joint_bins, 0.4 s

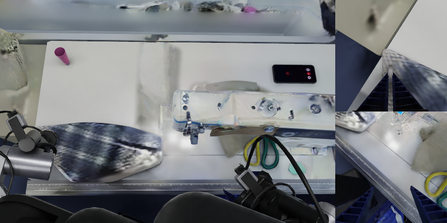R joints -15 -74 46 -133 -49 41 -92, 250 -145 86, 26 52 -81, 89 -45 0, 75. L joints 29 18 17 -123 9 69 45, 175 480 16, 30 40 -87, 80 -60 0, 9. Camera 134 54 927, 29 7 -95, 34 -94 3

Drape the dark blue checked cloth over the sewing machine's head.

122 134 132 127 128 134 124 170 122 137 128 132 136 128 135 0
